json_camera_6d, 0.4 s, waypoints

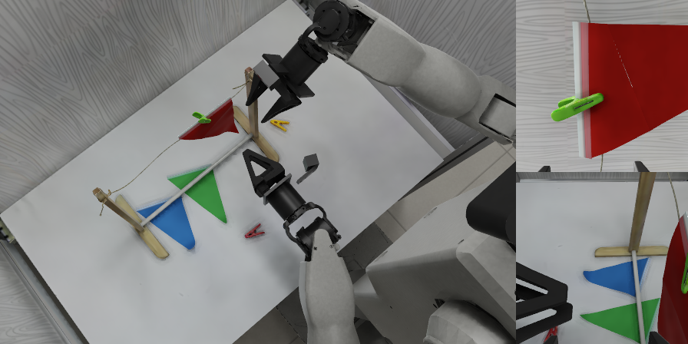R 2 -117 908, -62 64 45, -63 -75 19, 41. L -17 -29 982, -63 -75 19, 0 24 97, 38. Camera 1376, 0 -23 -97
{"right": {"position": [0.002, -0.117, 0.908], "rotation": [-0.464, 0.168, -0.870, -0.632, -0.750, 0.193], "gripper": 0.041}, "left": {"position": [-0.017, -0.029, 0.982], "rotation": [0.774, -0.615, 0.150, 0.002, 0.240, 0.971], "gripper": 0.038}}

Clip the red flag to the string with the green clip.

{"right": {"position": [0.013, -0.114, 0.903], "rotation": [-0.455, 0.165, -0.875, -0.633, -0.751, 0.188], "gripper": 0.042}, "left": {"position": [-0.014, -0.019, 0.979], "rotation": [0.771, -0.618, 0.154, -0.001, 0.241, 0.971], "gripper": 0.040}}
